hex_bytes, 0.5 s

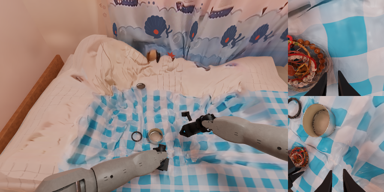R 231 806 374, -45 88 14, 83 36 43, 15. L 91 931 217, 8 100 1, 96 -7 -27, 16. Base. Camera 981, 0 77 63, 100 0 0

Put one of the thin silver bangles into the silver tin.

800800800800800800D557FD78E8A48077F67F8D39800800800
